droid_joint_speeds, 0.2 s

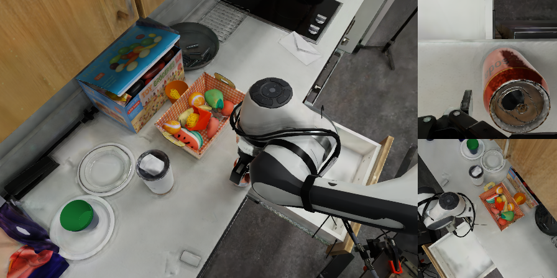R joints -2 24 12 -99 -6 122 -4, 650 96 301, -1 0 -100, -29 96 0, 88. Camera 514 348 1004, 34 -29 -89, -64 -77 0

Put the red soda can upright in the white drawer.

[0.00, 0.00, 0.00, 0.00, -0.01, 0.00, 0.00, 0.26]
